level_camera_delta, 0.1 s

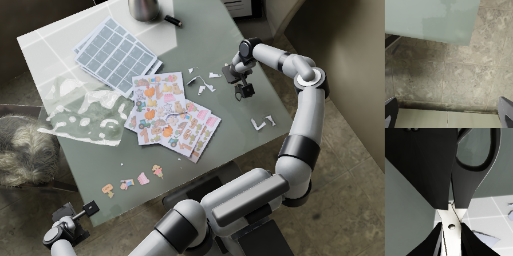R 169 1324 528, -1 100 0, -91 -1 -41, 16. L -403 1283 -31, 0 100 0, 59 0 -81, 87. Camera 1391, 0 97 24, 100 0 0

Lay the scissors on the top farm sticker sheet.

R504501498500500498486 L500500500500500500501
